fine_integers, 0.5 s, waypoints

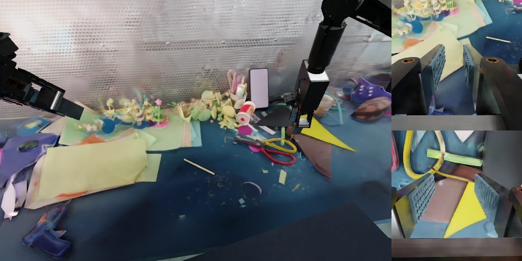R 457 -459 73, 10 -21 -97, 89 -42 18, 48. L 410 120 284, 47 -33 -82, -57 -82 0, 21. Base. Head -16 42. Camera 104 -15 466, 71 -21 -67, -28 -96 0
45744,-45862,7348,24702,15398,-345,4816,40970,11960,28392,27013,-8468,8590,2140,0,0,0,-2877,7332

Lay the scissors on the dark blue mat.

41572,-39720,4916,28484,13162,18,4902,40987,11956,28393,27017,-8453,8592,2304,0,0,2,-2869,7309
